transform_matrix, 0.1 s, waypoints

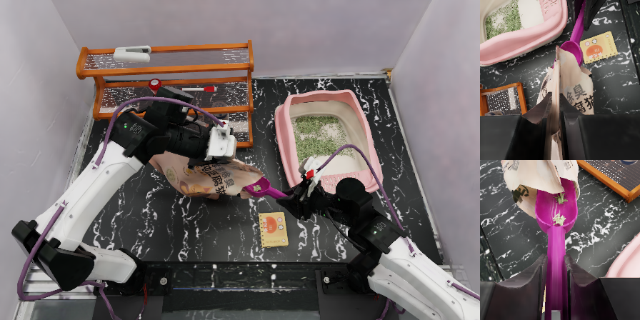R 179 -95 169, 51 81 -27, 82 -56 -11, 20. L 219 48 290, 3 -83 -56, -95 16 -28, 6. Camera -166 10 934, 51 1 -86, 0 -100 -1
right matrix: 0.243 0.823 0.513 0.179 0.168 -0.557 0.814 -0.095 0.955 -0.112 -0.273 0.169; gripper: 0.020
left matrix: -0.321 -0.947 0.027 0.219 -0.540 0.159 -0.826 0.048 0.778 -0.280 -0.563 0.290; gripper: 0.006

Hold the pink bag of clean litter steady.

right matrix: 0.244 0.862 0.445 0.168 0.180 -0.491 0.852 -0.088 0.953 -0.128 -0.275 0.173; gripper: 0.000
left matrix: -0.353 -0.935 0.026 0.217 -0.556 0.188 -0.809 0.052 0.752 -0.300 -0.587 0.280; gripper: 0.000
